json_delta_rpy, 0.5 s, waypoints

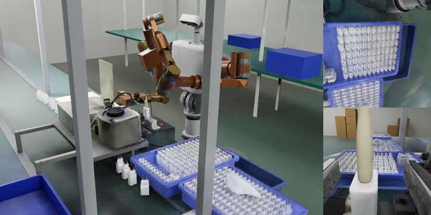R 232 -154 239, 0 100 1, 100 0 1, 46. L 284 119 489, -33 -3 -94, -94 -1 33, 84. Camera 1241 1540 933, -53 -78 -34, -83 56 0

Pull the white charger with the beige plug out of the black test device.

{"right": {"position": {"x": -1.6, "y": 27.6, "z": -29.9}, "rotation": {"roll": 0.0, "pitch": -0.1, "yaw": 0.0}, "grip": 0.56}, "left": {"position": {"x": -0.2, "y": 0.7, "z": 0.2}, "rotation": {"roll": 0.0, "pitch": 0.0, "yaw": -0.1}}}
